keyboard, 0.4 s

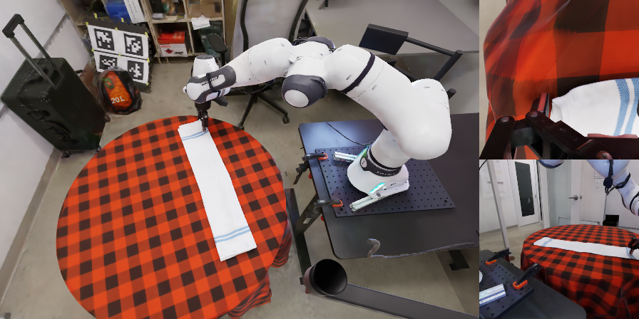R -188 887 759, -14 97 -22, 33 -16 -93, 88. Camera 896, 0 84 54, 100 0 0

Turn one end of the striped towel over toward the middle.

> d16 r2 s65 k2 l1 x1
